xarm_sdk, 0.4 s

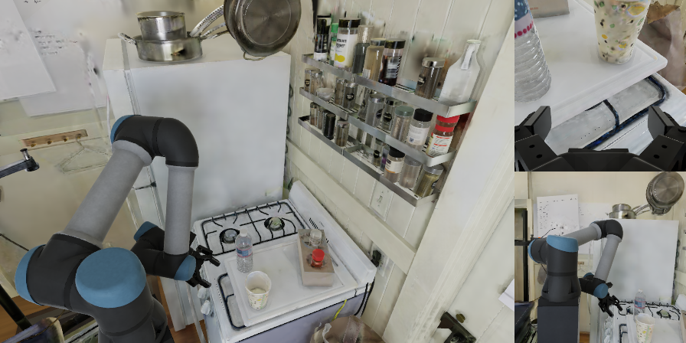R 274 170 129, 58 -61 -55, -73 -69 -1, 85. Camera 41 -473 999, 46 70 -54, 84 -55 0
arm.set_servo_cartesian([273.7, 170.0, 129.5, -179.4, -56.9, -47.2])
arm.set_gripper_position(846)

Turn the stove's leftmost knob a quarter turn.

arm.set_servo_cartesian([250.1, 275.8, 107.7, -179.8, -57.5, -36.0])
arm.set_gripper_position(848)
